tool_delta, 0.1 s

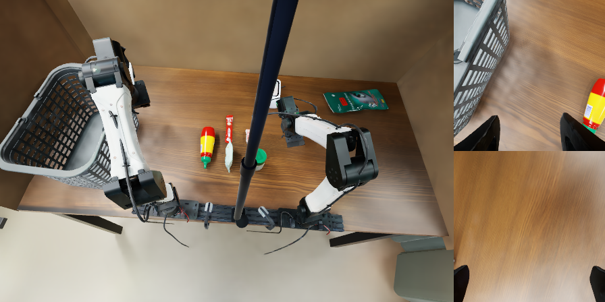R 306 795 522, 39 81 43, 18 40 -90, 99. L -271 554 455, -15 89 44, 94 0 33, 46. Camera 881, 2 88 47, 100 -2 0

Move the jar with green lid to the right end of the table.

R479489451510486482499 L500500500500500500501
